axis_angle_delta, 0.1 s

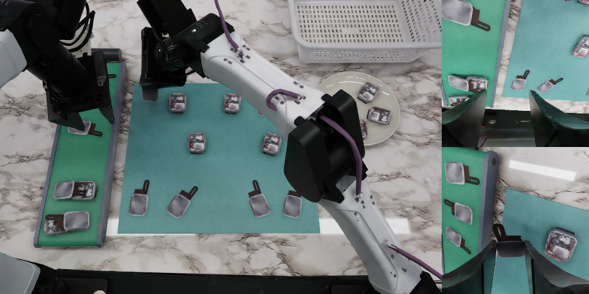R 428 152 82, 39 50 -77, 22 -87 -45, 34. L 299 228 149, 18 -5 -98, 23 -97 9, 52. Camera 7 3 704, 40 0 -92, 2 -100 1

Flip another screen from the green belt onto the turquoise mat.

right position: 0.3 0.2 -3.3; rotation: -0.31 0.44 -0.84 6.7; gripper: 2.4
left position: 0.4 2.5 -1.2; rotation: 0.54 0.19 0.82 9.4; gripper: 5.2
